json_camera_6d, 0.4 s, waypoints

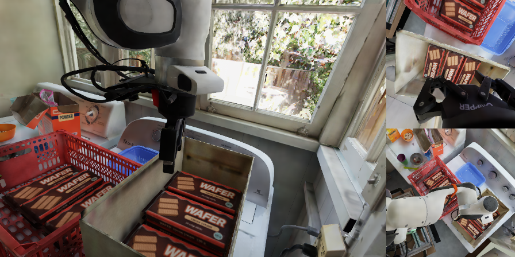R -46 72 422, -11 91 40, 10 -39 91, 88. Camera 482, 11 -92 -38
{"arm": {"position": [-0.046, 0.072, 0.422], "rotation": [-0.989, -0.137, 0.047, 0.098, -0.393, 0.914], "gripper": 0.088}}

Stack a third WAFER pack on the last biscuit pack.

{"arm": {"position": [-0.210, 0.022, 0.455], "rotation": [-0.895, 0.077, -0.438, -0.432, -0.390, 0.813], "gripper": 0.088}}
